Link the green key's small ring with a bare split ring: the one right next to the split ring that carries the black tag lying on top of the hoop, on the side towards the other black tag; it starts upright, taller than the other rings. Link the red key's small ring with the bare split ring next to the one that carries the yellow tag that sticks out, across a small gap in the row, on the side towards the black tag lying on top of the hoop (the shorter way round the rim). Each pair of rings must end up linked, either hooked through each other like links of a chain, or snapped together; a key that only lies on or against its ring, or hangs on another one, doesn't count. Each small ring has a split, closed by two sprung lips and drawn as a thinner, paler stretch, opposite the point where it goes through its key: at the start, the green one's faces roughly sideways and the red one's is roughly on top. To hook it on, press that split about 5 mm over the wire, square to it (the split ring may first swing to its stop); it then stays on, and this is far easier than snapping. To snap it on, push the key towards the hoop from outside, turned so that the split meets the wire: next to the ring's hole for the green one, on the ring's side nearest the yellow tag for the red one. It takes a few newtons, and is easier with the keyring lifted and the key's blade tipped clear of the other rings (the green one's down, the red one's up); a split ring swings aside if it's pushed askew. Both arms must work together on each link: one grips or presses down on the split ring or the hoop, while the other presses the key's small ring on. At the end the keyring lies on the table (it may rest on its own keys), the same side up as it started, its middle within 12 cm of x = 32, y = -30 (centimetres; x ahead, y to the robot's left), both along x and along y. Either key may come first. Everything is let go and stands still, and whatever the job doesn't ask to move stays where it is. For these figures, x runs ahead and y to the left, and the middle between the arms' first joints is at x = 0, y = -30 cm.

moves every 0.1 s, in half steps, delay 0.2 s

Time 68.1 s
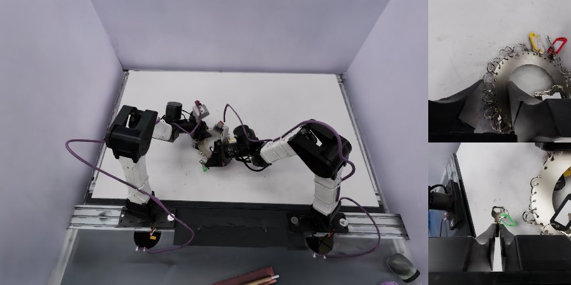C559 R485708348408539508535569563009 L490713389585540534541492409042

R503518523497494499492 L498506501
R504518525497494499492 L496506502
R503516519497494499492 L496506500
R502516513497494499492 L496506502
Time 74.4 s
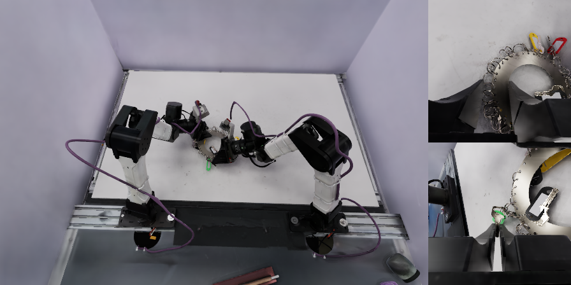C559 R492710352408538505532570564009 L490713389585540534541492409042

R499506498 L497506499
R501506497 L497506499
R501506497 L497506499
R501506497 L497506499
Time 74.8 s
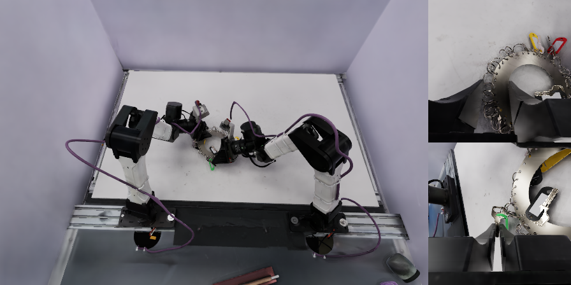C559 R492710352408538505532570564009 L490713389585540534541492409042

R501506497 L497506499
R501506497 L497506499
R501506497 L497506499
R500504500 L499506498
R500504500 L497506499
L497506499
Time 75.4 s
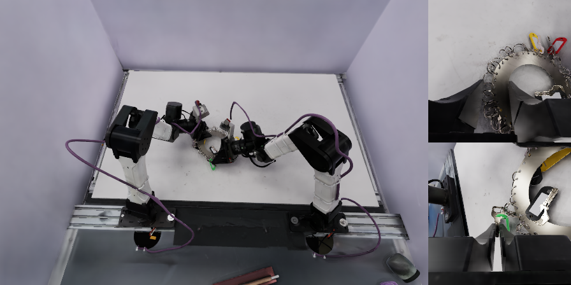C559 R492711352408538505533570564009 L490713389585540534541492409042

L497506499
L497506499
L497506499
L497506499
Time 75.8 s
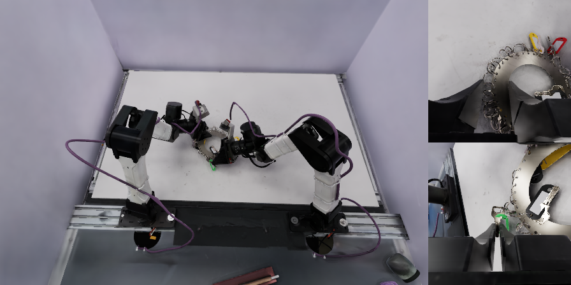C559 R492711351408539505533570563009 L490713389585540535541492409042

L497506499
R497502499501496502492 L497506499
R498506496502494504492 L497506499
R497508495505490504492 L497506499
R499512494505486506492 L497506499
R502516495506484508492 L499506498
R504516495507482510492 L497506499
R505510497505484511492 L497506499
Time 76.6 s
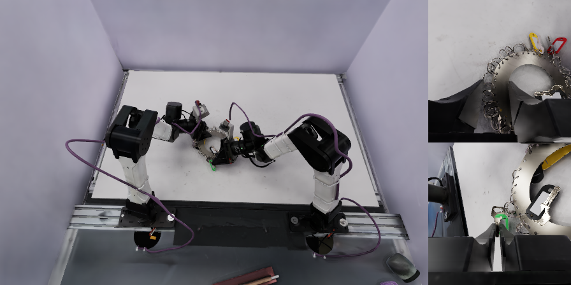C559 R492712351408539503532570564009 L490713389585540535541492409042

R504502498505488509492 L497506499
R502502499504492507492 L499506498
R502502499503492505492 L497506499
R502502499503494505492 L497506499
